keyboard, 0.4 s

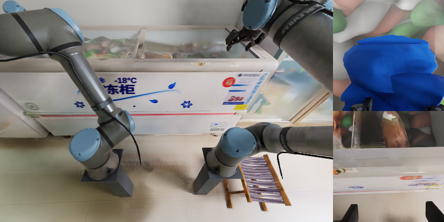R 341 256 646, -1 88 48, 100 -1 2, 87. L -762 372 981, -7 76 64, 99 0 11, 59. Camera 1220, 1 73 68, 100 -1 0

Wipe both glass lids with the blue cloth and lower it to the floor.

L> d16 r46 w3 x40
